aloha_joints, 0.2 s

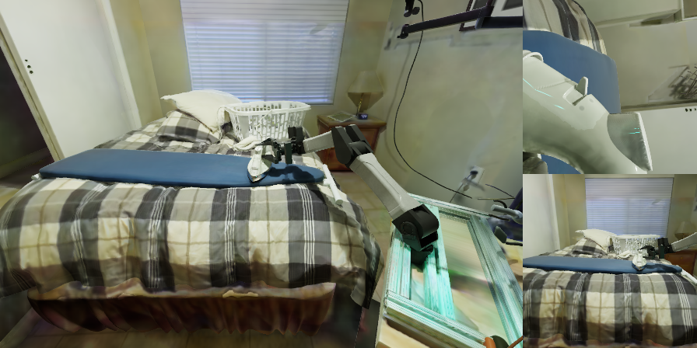R joints -31 154 126 10 -74 -99, 642 -212 221, 72 68 -9, 17 -5 98, 51. Camera 129 558 572, 48 -75 -46, -84 -54 1
[-0.544, 2.693, 2.203, 0.173, -1.287, -1.727, 0.69]

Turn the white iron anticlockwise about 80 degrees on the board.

[-0.593, 2.579, 2.021, 0.284, -1.299, -1.777, 0.69]
